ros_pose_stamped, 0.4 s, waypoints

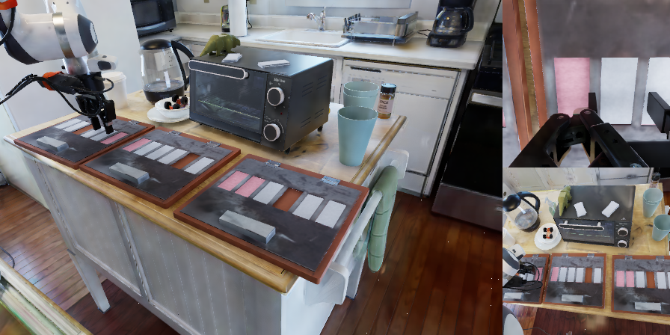R 482 275 35, 0 0 -100, -1 100 0, 54. Camera 1 -567 410, 71 47 -52, 54 -84 -3
pose: {position: {x: 0.4820, y: 0.2751, z: 0.0346}, orientation: {x: -0.007, y: 1.000, z: 0.001, w: 0.002}}
gripper: {position: 0.0540}

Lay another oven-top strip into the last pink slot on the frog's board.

pose: {position: {x: 0.5138, y: 0.1350, z: 0.1437}, orientation: {x: 0.089, y: 0.996, z: 0.000, w: 0.001}}
gripper: {position: 0.0534}
